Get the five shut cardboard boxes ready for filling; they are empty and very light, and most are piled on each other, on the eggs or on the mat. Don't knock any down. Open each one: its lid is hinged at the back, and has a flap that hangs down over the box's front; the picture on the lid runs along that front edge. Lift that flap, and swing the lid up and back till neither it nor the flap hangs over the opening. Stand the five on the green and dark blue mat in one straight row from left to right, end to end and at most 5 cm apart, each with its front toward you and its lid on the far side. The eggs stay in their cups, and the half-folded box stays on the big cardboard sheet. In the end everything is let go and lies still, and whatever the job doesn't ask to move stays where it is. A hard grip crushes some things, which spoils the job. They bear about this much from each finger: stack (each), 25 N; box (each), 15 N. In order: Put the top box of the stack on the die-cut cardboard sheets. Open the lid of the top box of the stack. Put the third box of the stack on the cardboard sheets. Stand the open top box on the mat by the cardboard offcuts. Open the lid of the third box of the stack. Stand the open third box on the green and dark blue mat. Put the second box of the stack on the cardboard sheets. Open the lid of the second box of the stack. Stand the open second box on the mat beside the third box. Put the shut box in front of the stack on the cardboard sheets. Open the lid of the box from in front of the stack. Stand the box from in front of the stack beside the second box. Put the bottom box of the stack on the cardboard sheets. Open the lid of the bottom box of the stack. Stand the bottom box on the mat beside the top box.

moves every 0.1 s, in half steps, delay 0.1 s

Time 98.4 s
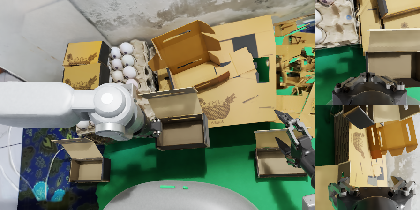C563 R519687301461548578499415552096e585580199 L435695298500600502600500501006e352584297

L437520470498502502500
L435524470
L437524472
L435528470e461480476
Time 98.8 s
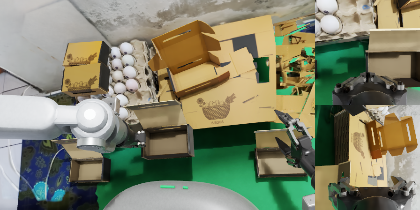C563 R519687301461548578499415552096e585580199 L422699293500600502600500501006e343581291

L437528470e468474479
L435528476498502500500
L436532478
L436534480
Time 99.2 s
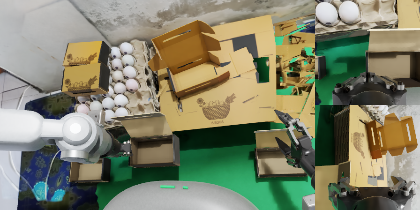C563 R519687301461548578499415552096e585580199 L410705288501600501600499500006e335578286

L437536476e483482486
L438538478e489478493
L435538488
L435542488
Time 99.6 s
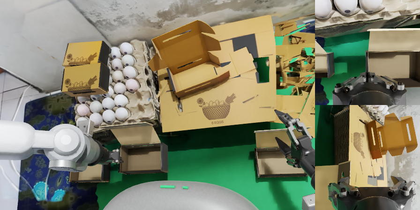C563 R519687301461548578499415552096e585580199 L398712284501600501600499500006e330576282

L436546486498502502500
L438548486e498496498
L441548490e505496506
L441550496
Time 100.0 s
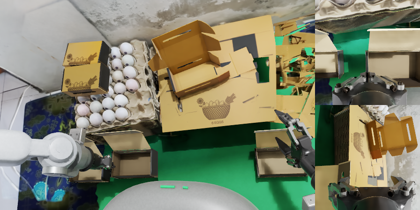C563 R519687301461548578499415552096e585580199 L387721282501600500600499499006e327576279

L443554498
L461534496
L468530499e520500520
L472536501e527502529
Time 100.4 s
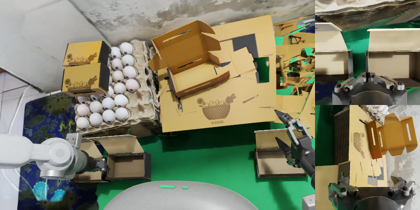C563 R519687301461548578499415552096e585580199 L378729281501600500600499500006e328578279

L464536502498502502500
L476522500
L488520497
L498524496e531510527
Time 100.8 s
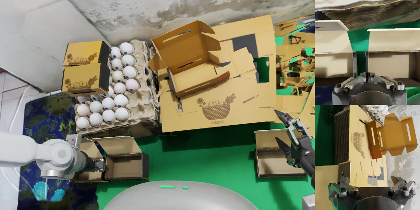C563 R519687301461548578499415552096e585580199 L374735282501600499600499499006e332579283

L498524500e535508531
L494518503
L492516501
L496514496
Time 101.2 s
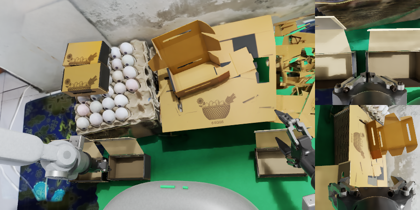C563 R519687301461548578499415552096e585580199 L374739282501600499600499499006e336580287

L496512500e526502522
L498512502e533502525
L494512503
L494508499
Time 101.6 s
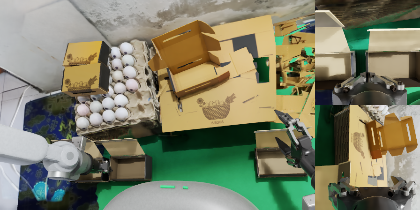C563 R519687301461548578499415552096e585580199 L375741282501600499600499499006e340581290

L496504496
L496502498
hold
L496502498
hold
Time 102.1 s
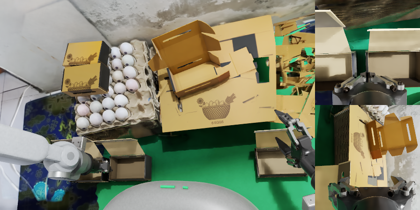C563 R519687301461548578499415552096e585580199 L374742282500600499600500499006e340582290

hold
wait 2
L500500500500500500514
L500500500500500500512
L500466500500500500508
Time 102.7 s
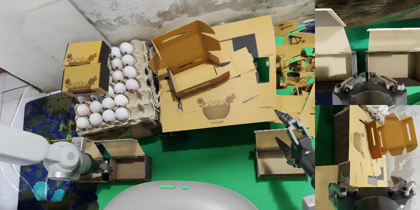C563 R519687301461548578499415552096e585580199 L374742281500600499600500499013e340581290

L500430500e486438497
L504408496502516500500e483418494
L503404486504532500500
L500402484502536498540
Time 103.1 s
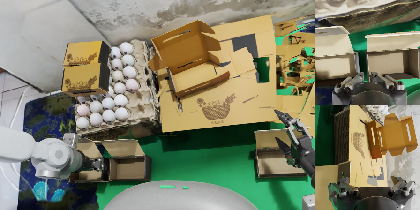C563 R519687301461548578499415552096e585580199 L373728282500600501600500490017e338569289

L499400492502536498540
L497402508504536498540
L495404513504536498540e473408448
L493406527506536497537e476410442
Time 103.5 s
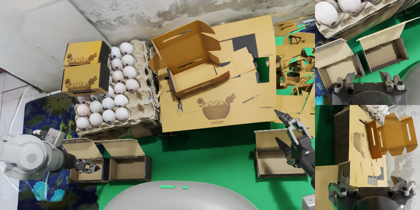C563 R519687301461548578499415552096e585580199 L372708283501600503593500463066e335549283

L494410537504534496523
L489418551504536498509
L484422562506536499500
L482434566506534497500e509442465
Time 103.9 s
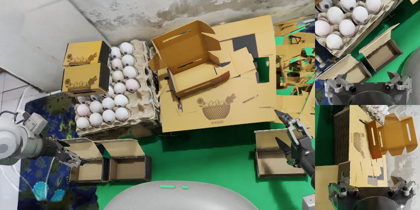C563 R519687301461548578499415552096e585580199 L370690291505600505579499439096e334531274

L483444570506532497500e505458469
L483456568504526500500
L484462566504524500500
L487466568504524498500
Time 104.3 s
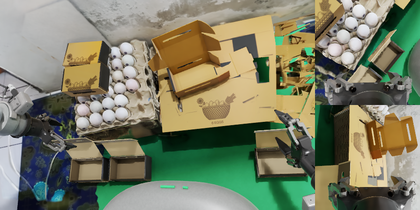C563 R519687301461548578499415552096e585580199 L368680303509599505563499422096e337522270

L489468569506524497500
L487472574506526497500e504498502
L489476573504526496500e501506506
L489480575504524496500
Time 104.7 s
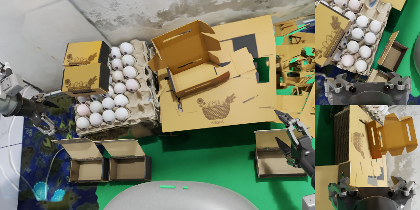C563 R519687301461548578499415552096e585580199 L365674316512599505546498411096e340520271

L489484575504524498500
L490488577504524498500
L489490575504524498500
L489494575504524498500e503530526
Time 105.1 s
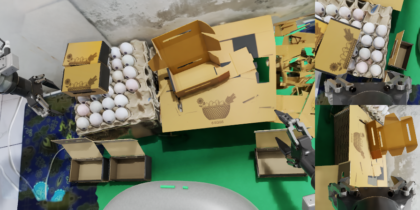C563 R519687301461548578499415552096e585580199 L363671330515599503529498404096e342523276

L491498575504526496500e501538530
L495500549504514498500
L492504545504510500500
L500508544502516498500
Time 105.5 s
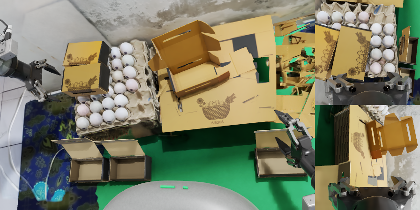C563 R519687301461548578499415552096e585580199 L362671341518598502515499401096e344528281

L497508547502516498500
L499502530502508498500
L498506522502506500500
L502510520500508498500
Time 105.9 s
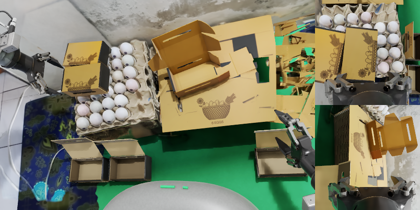C563 R519687301461548578499415552096e585580199 L361673348519598501506499400096e346532285

L502510520500508498500
L500506520502506500500
L504504516502506500500
L503504514500506498500
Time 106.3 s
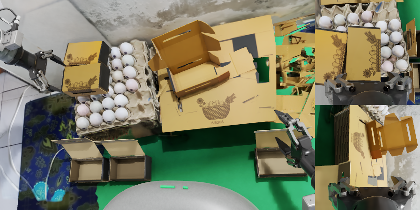C563 R519687301461548578499415552096e585580199 L361675351519598500501499400096e347536288

L503504514
L502504516502504500500
L505504514
L503502508e494510501
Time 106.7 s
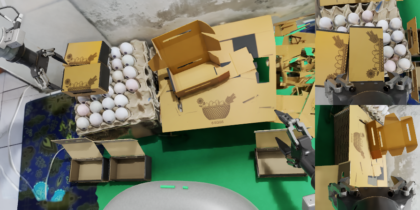C563 R519687301461548578499415552096e585580199 L361676353520598499498499400096e348538290

L502500504e492506497
hold
hold
hold
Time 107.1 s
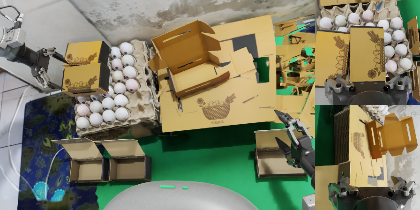C563 R519687301461548578499415552096e585580199 L361676353520598499498499400096e347539290

L502508498500502498500
L499520494
L500526496
L502526498
L502524502
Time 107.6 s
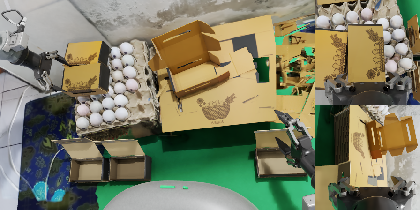C563 R519687301461548578499415552096e585580199 L361680352520598499497499400096e347541291

L502524500
L502524502500502500495
L502524500500502500495
L502514502502500500494
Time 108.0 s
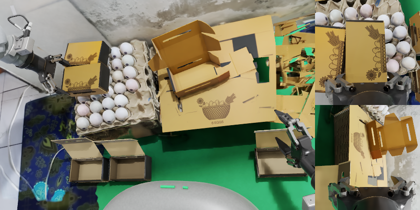C563 R519687301461548578499415552096e585580199 L361686352520598498497499400094e348544292

L502504502502500500494
L502500500500502500494
L502498500500500500494
L502498500500500500494
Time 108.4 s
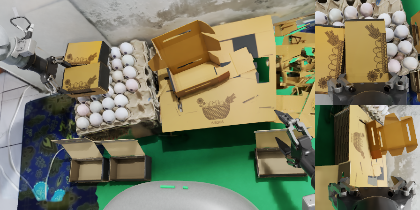C563 R519687301461548578499415552096e585580199 L361687352520598499496500400088e348545293

L502498500500500500495
L502498500500500500495
L502490502500500500507
L500482500
L500476500
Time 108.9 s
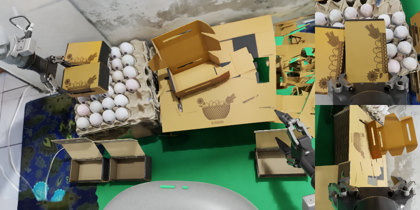C563 R519687301461548578499415552096e585580199 L362686353520598499496500400088e348545292

L498474498
L496484498e487494489
L496496498e489500493
hold
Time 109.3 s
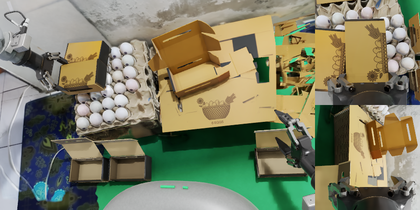C563 R519687301461548578499415552096e585580199 L361681353520598499496500400088e347542290

hold
hold
L512480481
L525458463
L540458458
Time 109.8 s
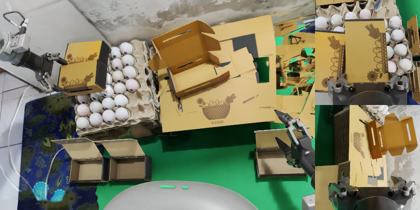C563 R519687301461548578499415552096e585580199 L363679351520598499497500400088e346539289

L550470455
L556482456
L561486464e494480484
L563492464e495488488
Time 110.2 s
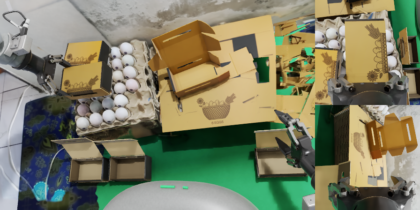C563 R519687301461548578499415552096e585580199 L373673343520598499497500400088e346531284

L567494469502500498500
L567498469
L569498469
L569500471
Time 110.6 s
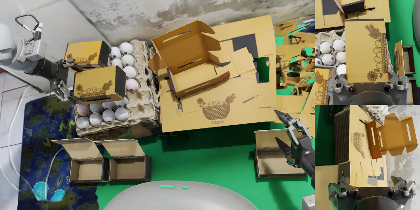C563 R519687301461548578499415552096e585580199 L386672337520598500497500400088e346529284

L568502473
L568506473e507506509
L567508471e505512512
L570508473
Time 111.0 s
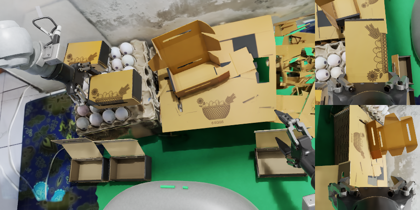C563 R519687301461548578499415552096e585580199 L400673332520598500497501400088e350529286

L568510473500500500500
L566512475
L566512475
L566514477
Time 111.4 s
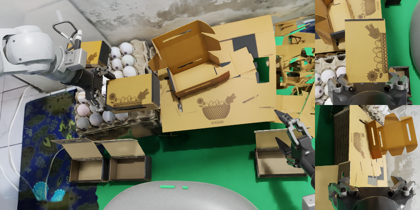C563 R519687301461548578499415552096e585580199 L413675328520598501498501400088e354531290

L566514477e528518523
L566516477500500500500
L568516479
L566518479
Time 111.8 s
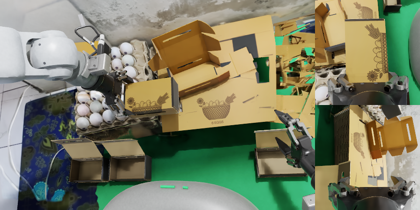C563 R519687301461548578499415552096e585580199 L427678324520598501498501400088e361534295

L565520484
L565522488502500500500e561510524
L565522488e564510522
L561524488
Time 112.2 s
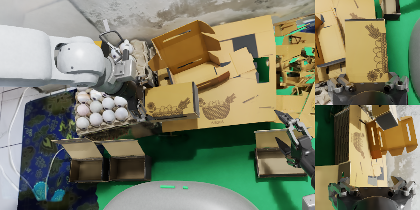C563 R519687301461548578499415552096e585580199 L441682320520598501498502400088e372538300

L561526490
L564528494
L562530496
L558534500502498500500
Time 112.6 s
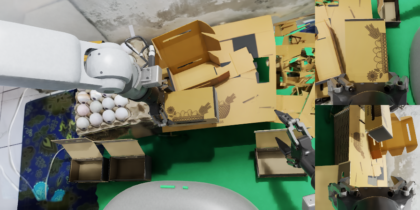C563 R519687301461548578499415552096e585580199 L454688317520598501498502400088e382543304

L559536502
L534522501
L525522508
L525530514
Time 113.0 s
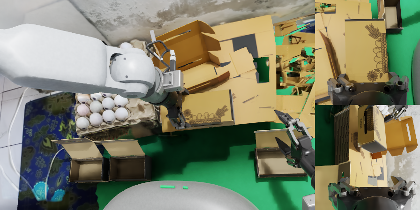C563 R519687301461548578499415552096e585580199 L463694317520598502498502400088e391550306

L527532509
L515518509
L509516507e498524504
L507518507e494528505
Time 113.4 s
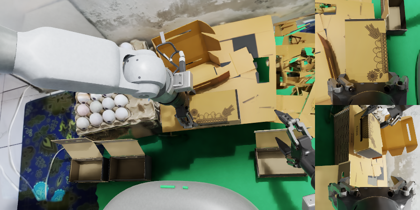C563 R519687301461548578499415552096e585580199 L467699318520598502498503400088e395555307

L503520508
L503516508
L503512506
L503512506
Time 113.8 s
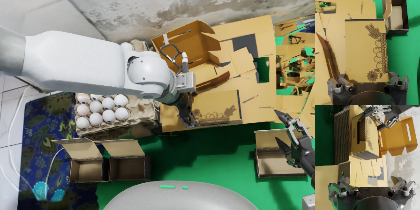C563 R519687301461548578499415552096e585580199 L468702319520598502499502400088e394560308

L501512506
L500514504
L500512504
L500508504e492512501
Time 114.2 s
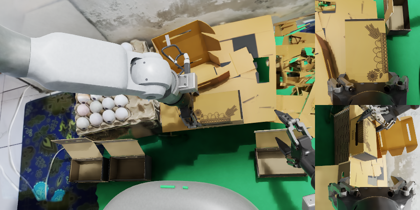C563 R519687301461548578499415552096e585580199 L469704319520598502499502400088e395561308

L498504504e490510501
hold
hold
hold
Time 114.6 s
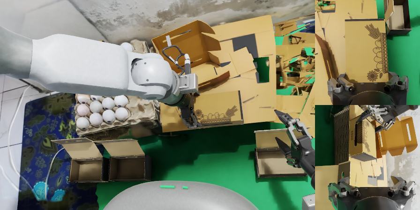C563 R519687301461548578499415552096e585580199 L469705320520598502498503400088e395563308

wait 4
R491502495 L500498500500498500514
R483504490 L500498500500498500509
R475506486 L500470498500500500507
R475508488 L500440498
